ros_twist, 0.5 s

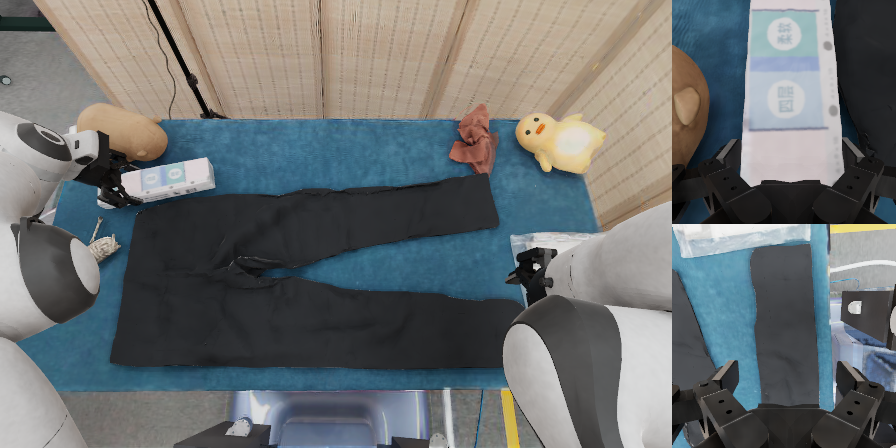R 337 -257 313, 0 1 -100, -100 3 0, 85. L 633 540 28, 13 -42 -90, -95 -32 1, 85. Camera 235 3 852, 38 3 -93, 8 -100 0

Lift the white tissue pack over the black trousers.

right_twist: {linear: {x: 0.000, y: 0.000, z: 0.000}, angular: {x: 0.00, y: 0.00, z: 0.00}}
right_gripper: {position: 0.085}
left_twist: {linear: {x: 0.000, y: -0.001, z: -0.001}, angular: {x: -0.01, y: 0.01, z: 0.00}}
left_gripper: {position: 0.085}
